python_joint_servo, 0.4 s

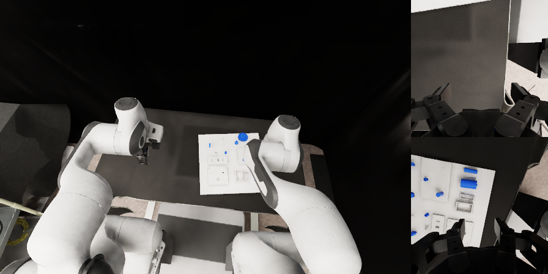R joints 3 -37 -4 -156 -1 120 27, 343 -248 286, 1 2 -100, -95 -33 -2, 44. L joints 0 -40 0 -153 0 112 45, 327 250 316, -2 -1 -100, -100 0 2, 85. Camera -81 -23 1156, 53 4 -85, 10 -100 2
right.servo_j([0.059, -0.645, -0.061, -2.720, -0.018, 2.090, 0.469])
right.gripper.move(0.044)
left.servo_j([0.006, -0.706, 0.004, -2.678, -0.007, 1.954, 0.790])
left.gripper.move(0.085)

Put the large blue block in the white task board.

right.servo_j([0.130, -0.512, -0.157, -2.775, -0.082, 2.268, 0.114])
right.gripper.move(0.045)
